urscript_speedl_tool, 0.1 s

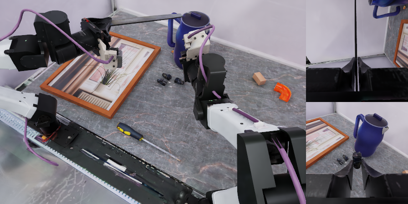R 114 498 565, -17 7 98, 97 -18 18, 18. L -128 394 609, 73 9 68, -11 99 -1, 5. Camera 716, 0 78 62, 100 0 0

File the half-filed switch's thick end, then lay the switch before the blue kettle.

speedl(in_tool([-0.044, -0.017, 0.024, 0.17, -0.37, -0.20]), a=5) # right
rq_move(255) # right
speedl(in_tool([-0.104, -0.008, -0.011, 0.00, -0.15, -0.01]), a=5) # left
rq_move(255) # left
